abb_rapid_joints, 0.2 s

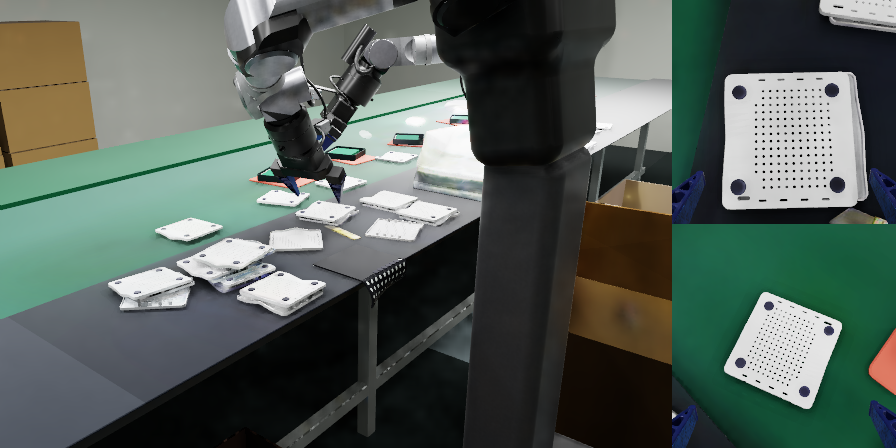R joints -53 -43 46 -81 -63 49 -96, 528 -92 109, 45 46 -77, 71 -70 0, 103. L joints -68 50 -84 -86 96 33 128, 397 37 57, 10 -57 -82, -98 -18 1, 102. Camera -445 1022 454, 59 -73 -34, -78 -63 0
T_ROB_R: MoveAbsJ [-52.9,-42.7,46.3,-80.7,-62.6,49.4,-96.0], vmax, fine, tool0;
T_ROB_R: g_MoveTo 102.7;
T_ROB_L: MoveAbsJ [-67.8,49.9,-83.6,-85.9,95.9,32.7,127.9], vmax, fine, tool0;
T_ROB_L: g_MoveTo 102.0;

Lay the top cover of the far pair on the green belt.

T_ROB_R: MoveAbsJ [-52.9,-42.7,46.3,-80.6,-62.5,49.5,-95.8], vmax, fine, tool0;
T_ROB_R: g_MoveTo 103.4;
T_ROB_L: MoveAbsJ [-67.1,48.7,-84.0,-84.6,95.5,32.1,128.0], vmax, fine, tool0;
T_ROB_L: g_MoveTo 103.4;
